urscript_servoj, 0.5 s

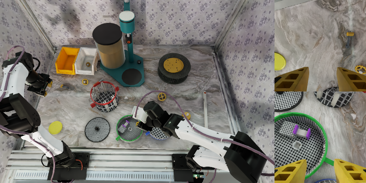R joints 51 71 34 -12 -6 -19, 189 -47 84, 33 56 -76, 92 -36 13, 38. L joints 22 103 90 -70 0 -52, 329 446 137, 9 4 -99, 97 -24 8, 37. Camera -84 -49 877, 48 2 -88, 1 -100 -2
servoj([0.8875, 1.2318, 0.5864, -0.2175, -0.1109, -0.3305]) # right
rq_move(152) # right
servoj([0.3791, 1.8051, 1.5667, -1.2249, 0.0061, -0.9117]) # left
rq_move(153) # left

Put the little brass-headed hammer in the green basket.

servoj([0.4136, 1.3463, 0.9030, -1.0151, -0.1740, -1.4866]) # right
rq_move(149) # right
servoj([0.2723, 2.2765, 2.0300, -1.3002, 0.0131, -0.9821]) # left
rq_move(151) # left
